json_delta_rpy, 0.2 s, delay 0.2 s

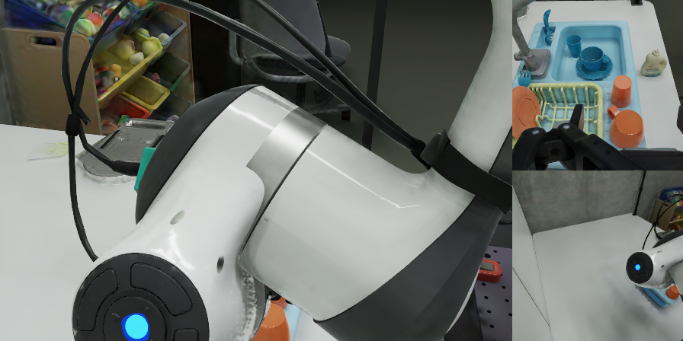R 425 90 246, 3 -81 -58, -100 -1 -3, 88. Camera 322 537 640, 18 -84 -51, -98 -21 0

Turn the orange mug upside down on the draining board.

{"arm": {"position": {"x": 0.5, "y": 0.1, "z": 0.0}, "rotation": {"roll": -0.1, "pitch": 0.2, "yaw": -0.1}}}
